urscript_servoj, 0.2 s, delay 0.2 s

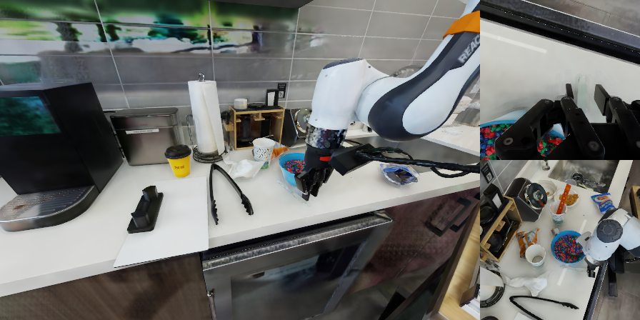R joints 17 21 16 -138 -18 157 51, 395 285 38, -2 -2 -100, 6 100 -2, 34. Camera 186 667 370, 74 -47 -49, -54 -84 0
servoj([0.3016, 0.3679, 0.2833, -2.4042, -0.3102, 2.7395, 0.8974])
rq_move(157)

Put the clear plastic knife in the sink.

servoj([0.3162, 0.4190, 0.2607, -2.3908, -0.3343, 2.7992, 0.9133])
rq_move(158)
